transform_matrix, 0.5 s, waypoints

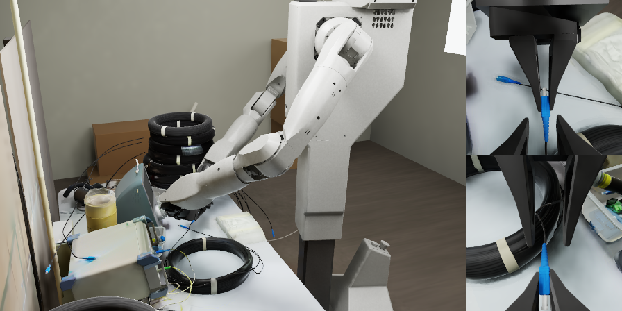R 497 26 95, 26 79 -55, 95 -31 -1, 9. L 512 59 123, -26 -74 -62, -94 34 -1, 24. Base. Camera 444 1633 935, -6 -94 -34, -100 6 0
right matrix: 0.177 0.950 0.259 0.497 0.520 -0.313 0.795 0.026 0.836 -0.006 -0.549 0.095; gripper: 0.009
left matrix: -0.220 -0.940 -0.261 0.512 -0.584 0.341 -0.736 0.059 0.781 -0.010 -0.624 0.123; gripper: 0.024
base: 0.000 0.000 0.000

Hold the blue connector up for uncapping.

right matrix: 0.176 0.950 0.259 0.497 0.519 -0.313 0.795 0.026 0.836 -0.006 -0.548 0.095; gripper: 0.000
left matrix: -0.201 -0.948 -0.246 0.515 -0.609 0.317 -0.727 0.077 0.767 0.004 -0.642 0.113
